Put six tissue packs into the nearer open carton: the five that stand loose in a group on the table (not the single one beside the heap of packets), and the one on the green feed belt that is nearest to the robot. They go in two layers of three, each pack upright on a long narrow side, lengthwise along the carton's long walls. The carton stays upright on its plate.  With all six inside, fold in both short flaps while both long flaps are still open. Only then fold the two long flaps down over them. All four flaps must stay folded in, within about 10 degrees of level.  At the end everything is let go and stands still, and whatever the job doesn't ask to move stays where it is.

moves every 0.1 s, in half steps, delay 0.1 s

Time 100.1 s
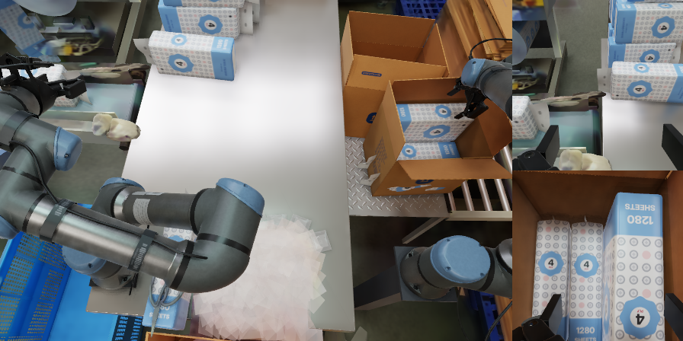C564 R668744431468595504495494600088 L380669400503552585600501496088

R500316408493504453500
R504352418496504460500
R503404442499504474500
R501458473500502488500
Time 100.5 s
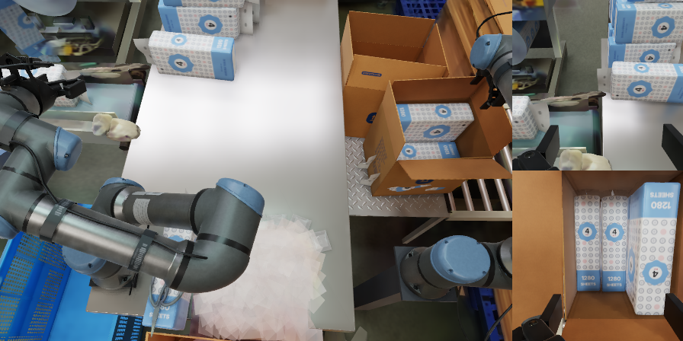C564 R668713415497600500497500600088 L380669400503552585600501496088

R501490494
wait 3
L496494501
L486472503503498504500
L469442506507496507500
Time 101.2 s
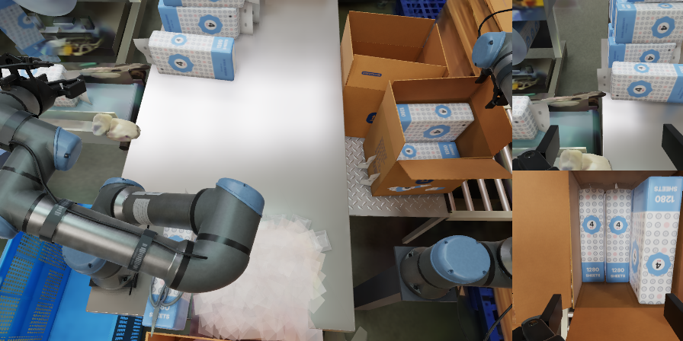C564 R668710413500600500497500600088 L380668400503552585600501496088

L451408510512494510500
L435380511515492513500
L422352509518490517500
L409330506521490522500
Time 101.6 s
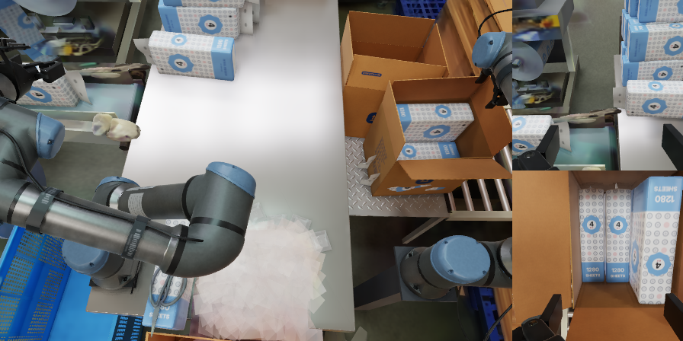C564 R668710413500600500497500600088 L371651401496546589600508500088

L398310502521488524500
L389296494522488528500
L385284484521486533500
L380276473522486536500
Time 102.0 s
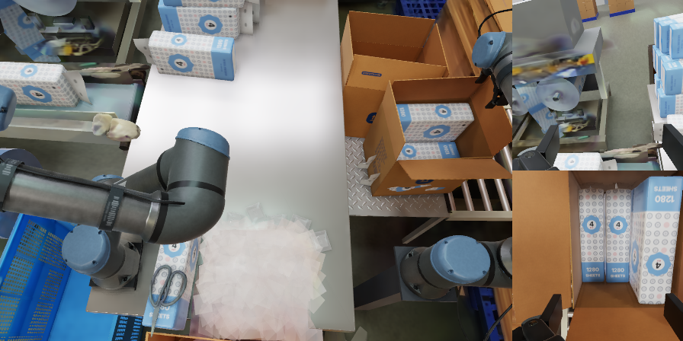C564 R668710413500600500497500600088 L352616401483531593597524510088

L380274463520486539500
L382274450518486541500
L388278439515486544500
L394286431511486545500
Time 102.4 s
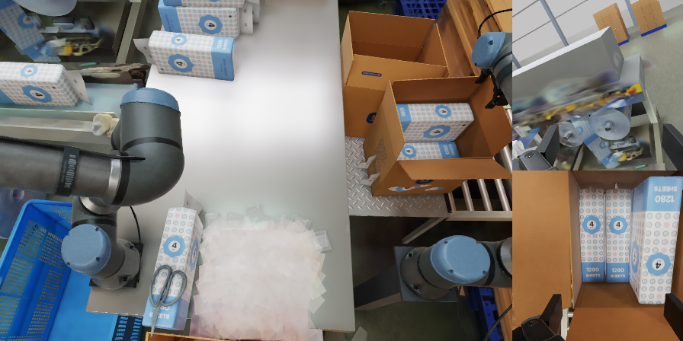C564 R668710413500600500497500600088 L331574394469514594586545522088

L403300422507486545500
L414314415505486546500
L427330411501486547500
L437348411499488545500
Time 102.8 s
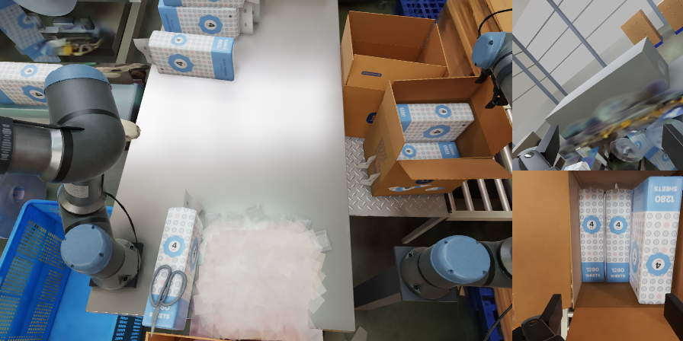C564 R668710413500600500497500600088 L314538380459498591567567532088

L447366411495488544500
L458386413494490540500
L469406415491490536500
L478424421491492535500
